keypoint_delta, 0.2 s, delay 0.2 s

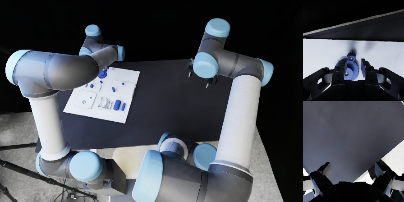R 216 694 503, 0 100 0, 77 0 -64, 85. L -307 950 801, 0 100 0, 99 0 -16, 29. Camera 1007, 0 87 50, 100 0 0

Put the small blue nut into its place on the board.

R500500500496500502503500497 L578489426496499500505500500
